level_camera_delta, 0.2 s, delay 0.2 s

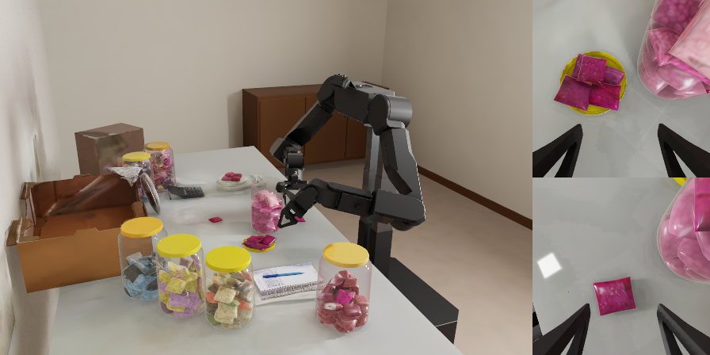R 111 745 1734, -2 87 -49, -100 1 6, 65. L 64 720 1533, -57 78 24, 37 -1 93, 73. Camera 809, 0 34 94, 100 0 0

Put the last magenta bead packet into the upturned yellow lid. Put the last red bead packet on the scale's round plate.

R418485610483530504502 L575501600499477503501
